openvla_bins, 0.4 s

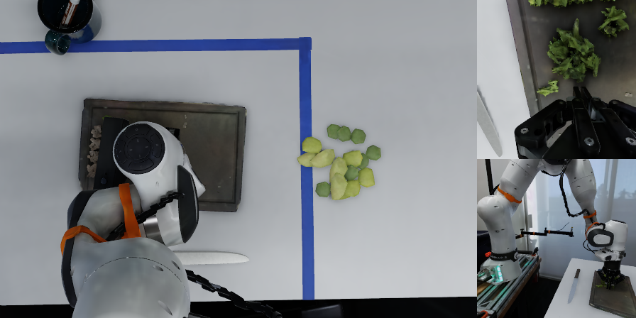R -127 13 1082, 1 7 100, 14 -99 7, 8. Camera 1117, 0 -7 -100

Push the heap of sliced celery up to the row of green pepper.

128 128 132 128 128 128 23
